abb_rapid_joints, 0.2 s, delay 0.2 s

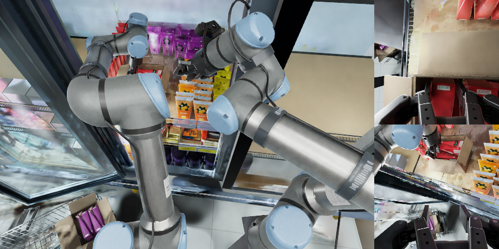R joints -48 -72 -113 -45 97 40, 440 19 406, 39 52 -76, 19 -85 -49, 48. L joints -85 -129 -68 -80 107 -76, 718 254 129, -12 28 -95, 97 -16 -17, 40. Camera -102 40 928, 56 -3 -83, -8 -100 -2
T_ROB_R: MoveAbsJ [-47.7,-72.3,-112.5,-44.8,97.2,39.5], vmax, fine, tool0;
T_ROB_R: g_MoveTo 48.2;
T_ROB_L: MoveAbsJ [-85.0,-128.8,-67.6,-79.6,107.2,-76.0], vmax, fine, tool0;
T_ROB_L: g_MoveTo 39.8;

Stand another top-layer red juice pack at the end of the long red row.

T_ROB_R: g_MoveTo 47.9;
T_ROB_L: MoveAbsJ [-84.9,-129.0,-68.1,-79.0,107.2,-76.0], vmax, fine, tool0;
T_ROB_L: g_MoveTo 40.0;
